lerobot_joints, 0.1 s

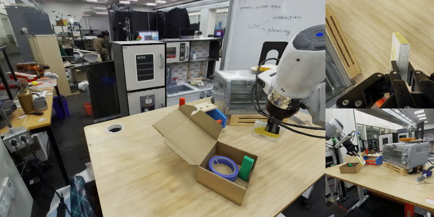R joints 13 -5 7 -142 -45 133 24, 480 71 171, 25 -47 -85, -39 76 -53, 12. Camera 266 634 475, 76 -47 -44, -52 -85 0
{"j1.pos": 12.7, "j2.pos": -4.9, "j3.pos": 7.4, "j4.pos": -141.6, "j5.pos": -45.1, "j6.pos": 133.5, "j7.pos": 24.4, "grip.pos": 15}

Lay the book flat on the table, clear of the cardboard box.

{"j1.pos": 12.4, "j2.pos": -6.4, "j3.pos": 8.3, "j4.pos": -147.1, "j5.pos": -57.8, "j6.pos": 132.4, "j7.pos": 35.3, "grip.pos": 0}
